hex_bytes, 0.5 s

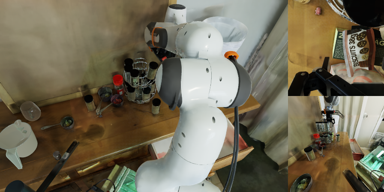R 135 736 781, -2 100 1, -45 -2 89, 87. Camera 898, 1 78 63, 100 -2 0

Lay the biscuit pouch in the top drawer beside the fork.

7F88378AD7FD80380400C
